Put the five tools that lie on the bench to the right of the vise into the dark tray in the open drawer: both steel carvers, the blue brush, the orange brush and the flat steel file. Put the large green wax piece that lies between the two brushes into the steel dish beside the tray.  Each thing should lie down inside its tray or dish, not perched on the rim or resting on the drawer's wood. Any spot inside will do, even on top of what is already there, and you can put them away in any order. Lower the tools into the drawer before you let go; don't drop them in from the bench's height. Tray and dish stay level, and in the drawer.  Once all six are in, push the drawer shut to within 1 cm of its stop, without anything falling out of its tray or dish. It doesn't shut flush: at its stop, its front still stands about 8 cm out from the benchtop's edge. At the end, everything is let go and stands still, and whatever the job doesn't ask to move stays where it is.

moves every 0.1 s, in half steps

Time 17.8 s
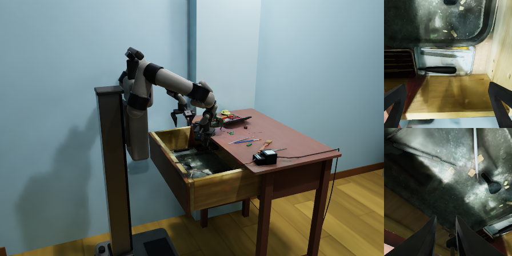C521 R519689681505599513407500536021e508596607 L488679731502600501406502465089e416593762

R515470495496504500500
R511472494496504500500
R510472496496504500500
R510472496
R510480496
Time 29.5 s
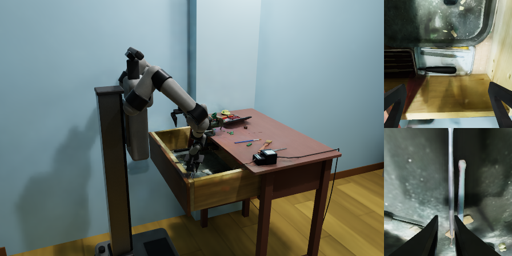C521 R504730678504598522403499522017e506621609 L488679731502600501406502465089e416593762

R582394494491516501500e514410501
R580366493490518503500e510392502
R566348503493518506500e501384503
R545346507495516507500e493388501
R526358510498514506500e486402499
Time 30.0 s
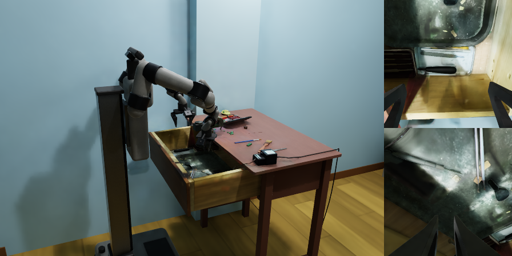C521 R521694679502599513408496539017e507595609 L488679731502600501406502465089e416593762

R512386509500510504500e484422498
R507430503e487452499
R504470500e494480498
R497496497
R495502496
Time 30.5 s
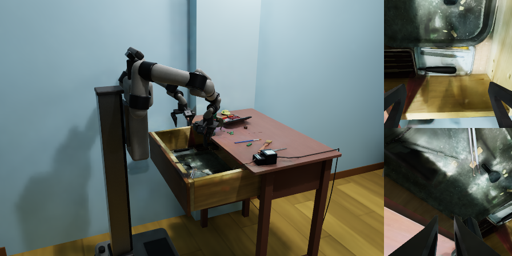C521 R523681680502599514409496542017e505585609 L488679731502600501406502465089e416593762

R495502496
R497502497
R500502496
hold
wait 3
R512498507500504500500e502502505
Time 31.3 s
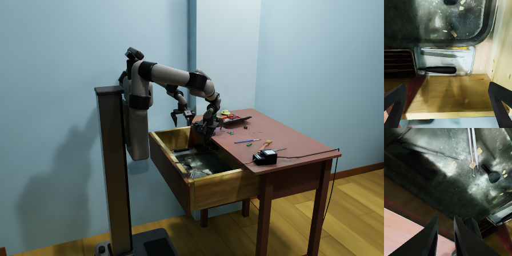C521 R523681680501599514410495543017e505585610 L488679731502600501406502465089e416593762

R548494521503512493500e507510514
R595486538504522484500e513520522
R628478551506532479500e519528533
R642478550508542480500e520536540
R640484537508548486500e519540544
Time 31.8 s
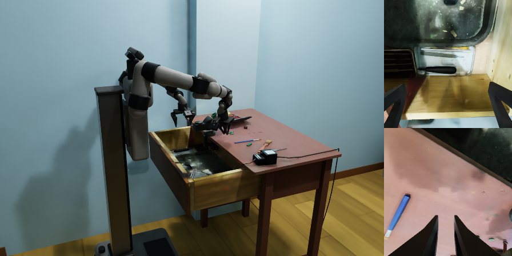C521 R552675689521596516425505566017e509591616 L488679731502600501406502465089e416593762

R632490520507552492500e516544545
R611502501505554498500e515544545
R582518488504552506500e510540540
R559528482502544512500e507538535
R535528484502534512500e506530528
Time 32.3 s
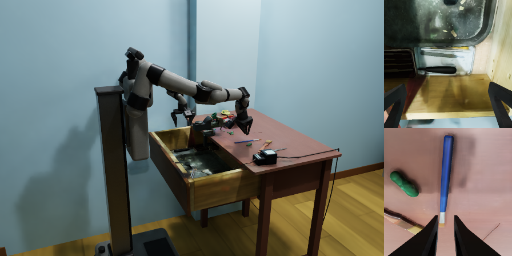C521 R578676686526596509462502593017e512600625 L488679731502600501406502465089e416593762

R511522494501518509500e502516518
R501512503500506504500e501508509
R500500506
hold
hold
hold
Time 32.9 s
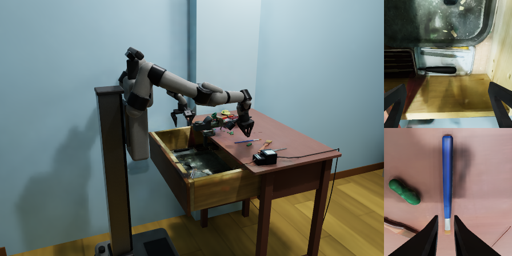C521 R578678686523597508467500595017e512602627 L488679731502600501406502465089e416593762

R500510500498500499511
R499522502498500499511
R498522506500500500506
R498520506
R502518505
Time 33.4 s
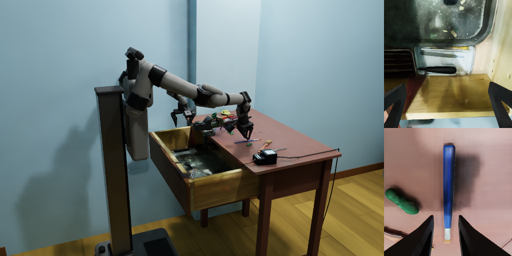C521 R578682686523597507466502594027e512604627 L488679731502600501406502465089e416593762

R502518505
R500516504
R501512507
R503508508
R501508507
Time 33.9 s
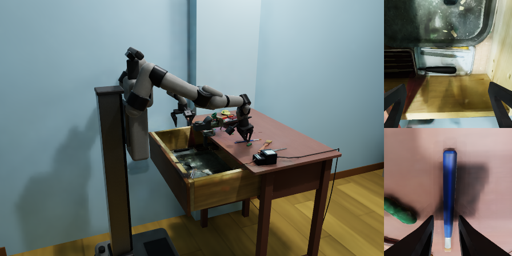C521 R578686686523597507467502594027e512606628 L488679731502600501406502465089e416593762

R501508507
R502508505
R502508505
R500508504503502499473
R499508504503502499473
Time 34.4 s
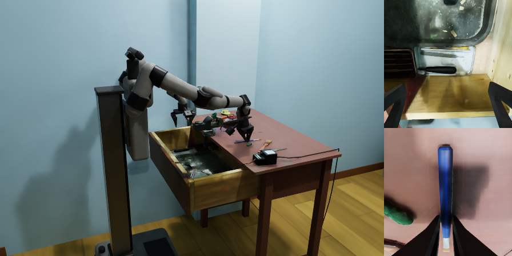C521 R578686686524597508467501594014e512606629 L488679731502600501406502465089e416593762

R498506499500500500487
R499506497499500502491
R498506499500500500491
R499506497500500500491
R498496499
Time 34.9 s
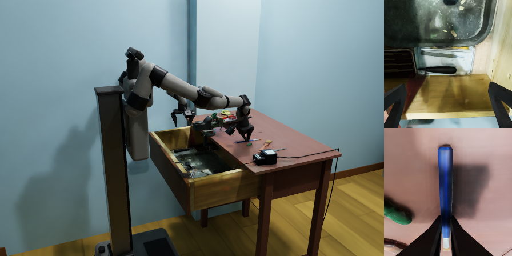C521 R578686687524597508467501594009e512606628 L488679731502600501406502465089e416593762

R497486501
R500474500
R503464497
R504458500
R506456500
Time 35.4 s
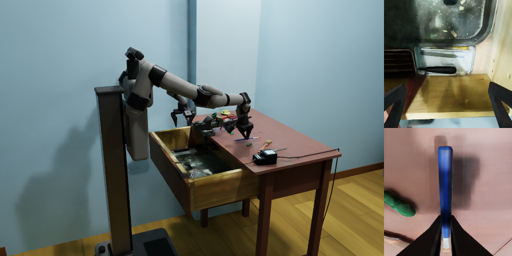C521 R578682686523597508468500595009e512604627 L488679731502600501406502465089e416593762

R504466500
R505478498
R504486500
R504490501
R504490501
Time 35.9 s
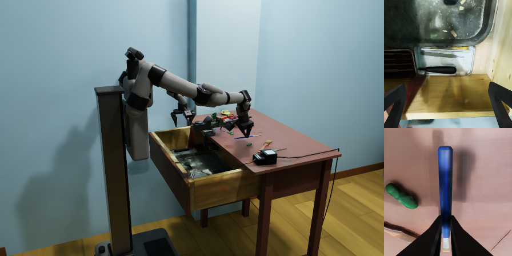C521 R578680686523597508467500595009e512603626 L488679731502600501406502465089e416593762

R504488501
R504488501
R504492501
R502496501
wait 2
R499496502e499498497
R492490503500490496491e499492491
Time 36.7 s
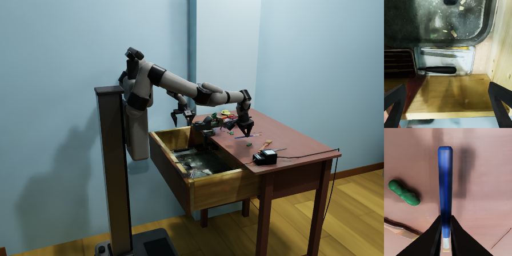C521 R578679686524597507466501594009e512602626 L488679731502600501406502465089e416593762

R481480510500478494491e498484478
R470474512503470493491e496478468
R454478503501462492491e493472458
R433486495500456496491e490468451
R415492486499456502491e487464447
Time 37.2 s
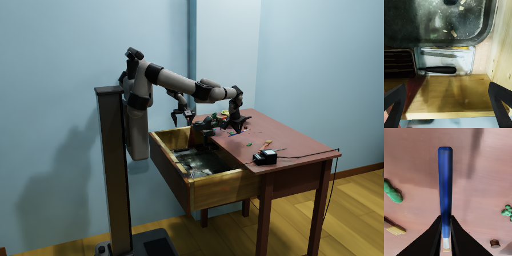C521 R564675688524596516437503578009e510596617 L488679731502600501406502465089e416593762

R394498475497454507491e483462446
R375506463497454512491e479462444
R366508453497458518491e475462445
R368508447496464520491e475466449
R376502449498470521491e475470454
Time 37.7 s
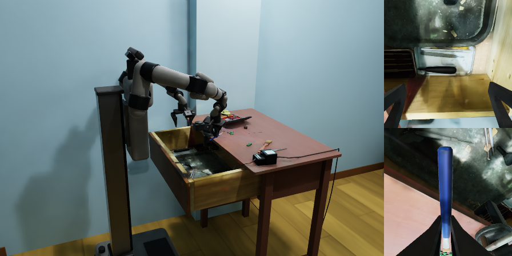C521 R530677679503598519413494548009e505587605 L488679731502600501406502465089e416593762

R385500454498474521491e477474461
R414498461498482516491e481482471
R451498478500490511491e488488482
R482498491e495494491
R496498499
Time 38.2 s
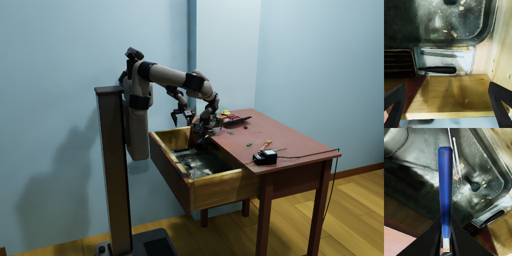C521 R515677672492598517409486538009e502584600 L488679731502600501406502465089e416593762

hold
hold
hold
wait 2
R503514499501500498491e503508499
R510550497500498494491e509528504
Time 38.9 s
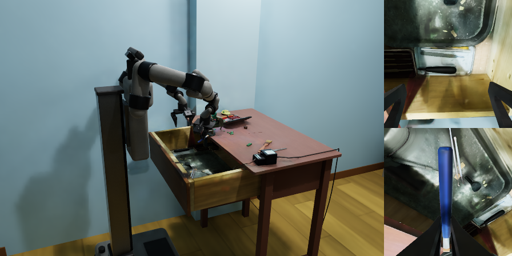C521 R515677672492598517408486537009e502584599 L488679731502600501406502465089e416593762

R512600496499496491491e520558510
R502642494499494491491e524586516
R489662500501490487491e520604519
R468666504503484486491e512612518
R449658510506482490491e503612519
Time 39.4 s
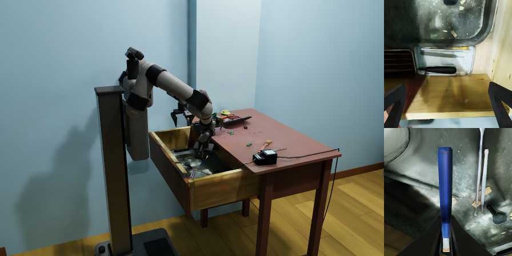C521 R515713671504598519404498528009e506605603 L488679731502600501406502465089e416593762

R437634513509482493491e496600516
R442600516509484495491e491580512
R457560515507490499491e492552510
R481526510e496524505
R500506506
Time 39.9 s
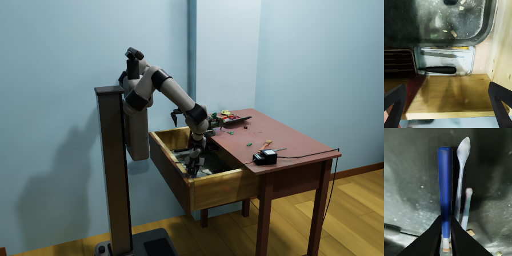C521 R505731672504597523402499518009e505620605 L488679731502600501406502465089e416593762

R502502505
R502502505
R502502505
R502502505
hold
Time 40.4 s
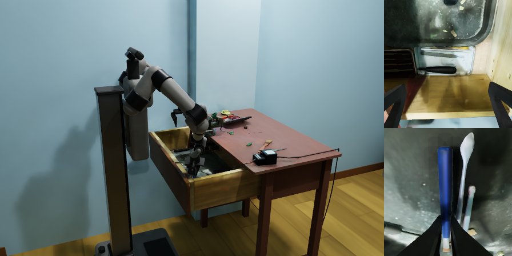C521 R505731673504597524402499518009e505620605 L488679731502600501406502465089e416593762

hold
hold
R500500500501500498520
R500500500501500498520
R499500497500500500516
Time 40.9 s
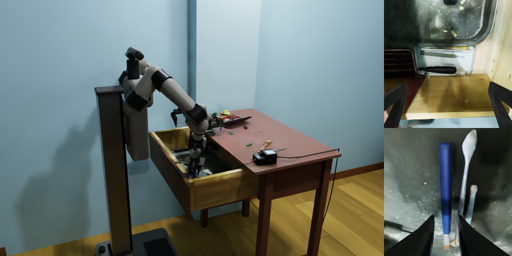C521 R506731673505597524402500518027e505620605 L488679731502600501406502465089e416593762

hold
hold
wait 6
R511488494e501490498
R541456484497500501500e504460489
R577412468e505422476
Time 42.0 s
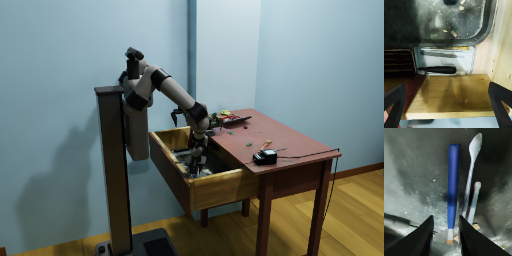C521 R509726671503597524402499518028e505615603 L488679731502600501406502465089e416593762

R606370456e499390465
R608340450e487374458
R592328453500502496500e473374459
R569334461e464386462
R545362468501504498500e462412470
